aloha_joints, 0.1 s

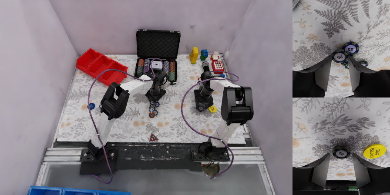R joints 0 103 63 -46 0 1, 287 -305 21, 7 0 -100, -1 -100 0, 50. L joints -43 129 103 -52 1 0, 330 -4 28, 15 -15 -98, -68 -73 1, 38. Camera -184 24 935, 51 2 -86, 0 -100 -2
[-0.753, 2.248, 1.800, -0.905, 0.012, 0.001, 0.42, 0.006, 1.805, 1.099, -0.804, 0.000, 0.009, 0.55]

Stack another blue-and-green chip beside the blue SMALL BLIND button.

[-0.751, 2.219, 1.874, -1.021, 0.010, -0.002, 0.30, 0.040, 1.740, 1.187, -0.946, 0.003, 0.030, 0.55]
